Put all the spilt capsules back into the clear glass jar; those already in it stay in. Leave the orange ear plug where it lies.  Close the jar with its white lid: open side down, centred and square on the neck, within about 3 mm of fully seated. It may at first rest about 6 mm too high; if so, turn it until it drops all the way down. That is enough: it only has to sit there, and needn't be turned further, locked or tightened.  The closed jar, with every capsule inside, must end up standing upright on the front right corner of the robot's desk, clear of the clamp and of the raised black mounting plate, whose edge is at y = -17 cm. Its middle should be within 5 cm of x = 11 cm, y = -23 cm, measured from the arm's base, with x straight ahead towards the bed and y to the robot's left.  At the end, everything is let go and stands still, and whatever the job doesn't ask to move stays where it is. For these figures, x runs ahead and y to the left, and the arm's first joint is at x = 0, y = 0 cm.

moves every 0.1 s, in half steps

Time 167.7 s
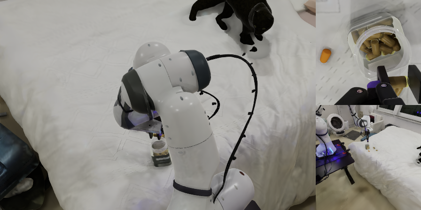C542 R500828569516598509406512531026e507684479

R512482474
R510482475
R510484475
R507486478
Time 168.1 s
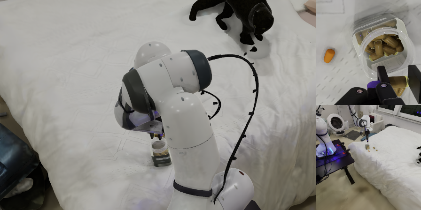C542 R501827567516598509405513530026e507683478

R505488485
R502494491
hold
hold
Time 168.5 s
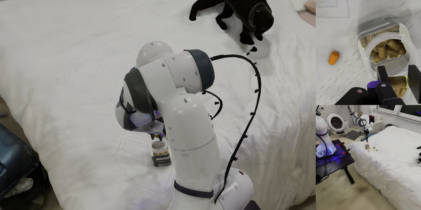C542 R502825565516598509405513530026e508681476

R499504504
R499504504
R499504506
R499504506
R499504506
R499504506
R499504506
R499504506
R499504506
R499504504
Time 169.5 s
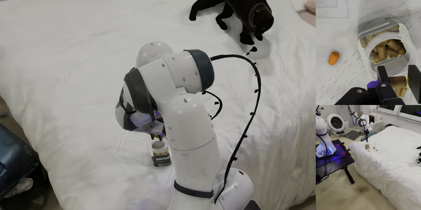C542 R502825565516598510406513530026e508682476

R499502504
hold
hold
hold
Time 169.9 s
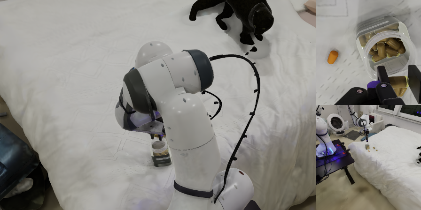C542 R502826566516598510406513530026e508682477

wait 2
R501512496
R502526493
R502536493
R500540492
R498530492498500500514
